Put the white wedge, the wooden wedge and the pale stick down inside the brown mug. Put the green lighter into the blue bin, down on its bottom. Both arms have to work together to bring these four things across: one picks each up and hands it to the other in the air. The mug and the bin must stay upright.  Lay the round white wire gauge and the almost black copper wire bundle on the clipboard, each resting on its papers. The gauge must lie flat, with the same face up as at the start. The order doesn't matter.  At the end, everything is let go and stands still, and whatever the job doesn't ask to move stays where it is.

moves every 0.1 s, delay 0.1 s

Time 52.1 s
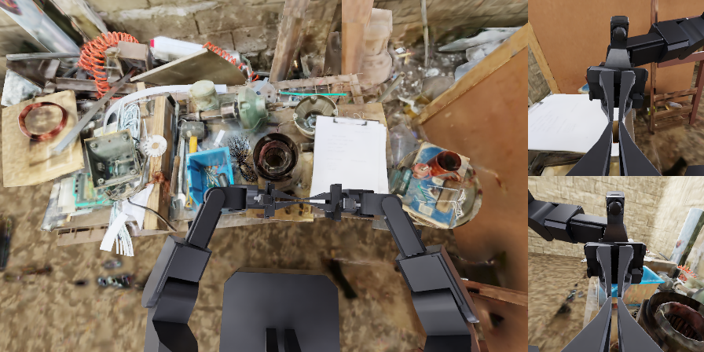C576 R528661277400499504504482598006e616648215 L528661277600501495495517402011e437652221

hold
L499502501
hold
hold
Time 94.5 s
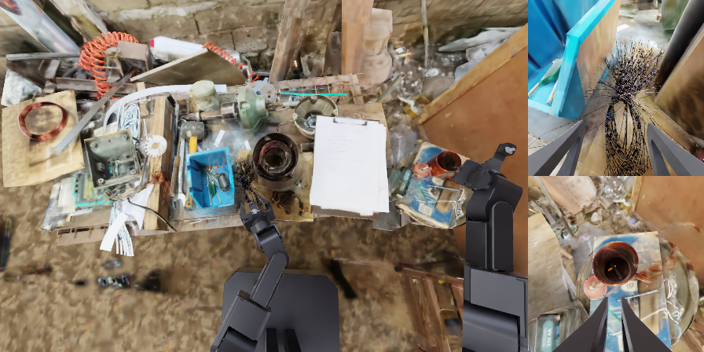C576 R653670302528580554588501452012e637641200 L489707285460547579589499545063e473683184

R473484476514488494511 L500513505
R481490483509492497507 L500507504
R480489484509492497509 L501503503
R476486481514490495508 L501500504
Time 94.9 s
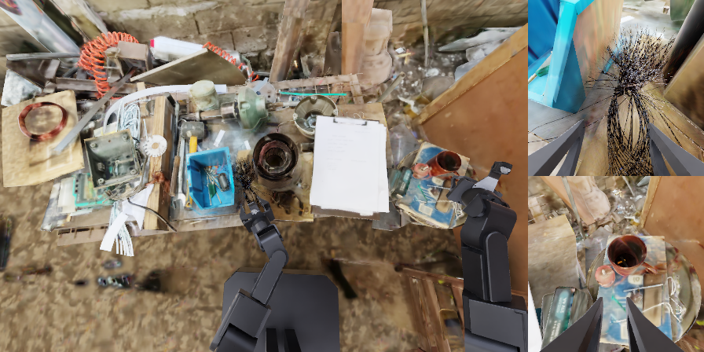C576 R645666295525569567593502463024e640647186 L488711285459547578589500546063e472683185

R481493481509493496505 L501500504e494497511
R479497480507492497509 L502500504500500499460e492496512
R475486481513490496508 L501496506501502502460
R481492481508492496505 L501499502500500500460
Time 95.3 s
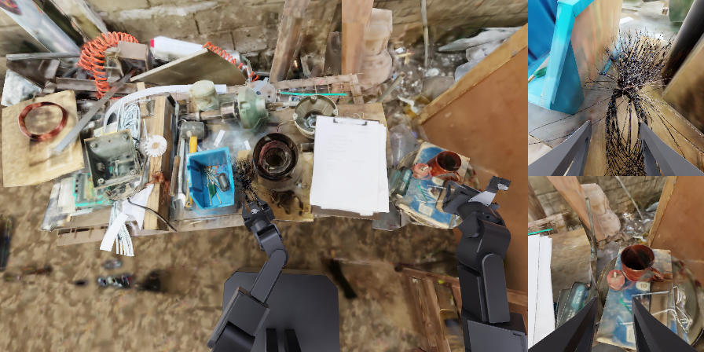C576 R638661289521556580596502473035e642650177 L488711286459547579589500546041e471682187

R480496480507492496509 L501501501499500500466
R476488479513491496508e498509469 L501500501499500500466
R481494481508493497500e498508475 L501500501500500500466
R490502491501497500500
